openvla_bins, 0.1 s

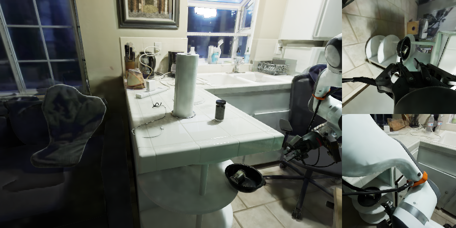R 553 200 866, -84 53 10, -52 -76 -39, 43. Camera 341, 1 -93 -38

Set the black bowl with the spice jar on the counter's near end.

119 136 130 128 128 129 124
